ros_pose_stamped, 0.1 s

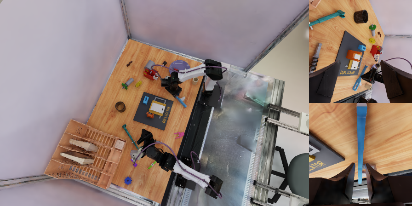R 221 -198 37, -3 3 -100, -48 -88 -1, 25. L 323 191 217, 81 -32 -48, 28 -51 82, 84. Camera 214 303 1349, 10 -28 -95, -94 -34 0
right_pose: {position: {x: 0.2206, y: -0.1975, z: 0.0366}, orientation: {x: -0.969, y: 0.245, z: 0.017, w: 0.009}}
right_gripper: {position: 0.0249}
left_pose: {position: {x: 0.3231, y: 0.1910, z: 0.2168}, orientation: {x: 0.790, y: 0.342, z: 0.360, w: 0.361}}
left_gripper: {position: 0.0844}

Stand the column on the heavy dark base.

right_pose: {position: {x: 0.2141, y: -0.1980, z: 0.0226}, orientation: {x: -0.967, y: 0.253, z: 0.022, w: 0.006}}
